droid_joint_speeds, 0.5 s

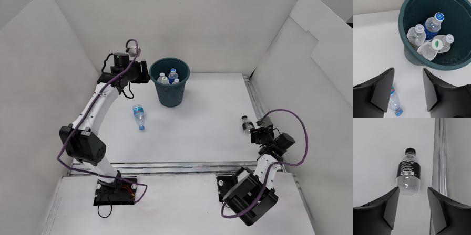R joints -49 49 19 -1 -44 -42, 247 -432 116, 93 0 -37, 12 -94 31, 48. L joints -15 100 100 -30 7 -8, 480 161 291, 81 -33 -49, -27 -95 19, 52. Camera -109 10 854, 52 -2 -86, -2 -100 1

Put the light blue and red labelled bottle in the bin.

[0.00, 0.00, 0.00, 0.00, 0.00, 0.00, 0.49, 0.29, 0.62, 0.49, -0.80, 0.12, -0.12, 0.44]
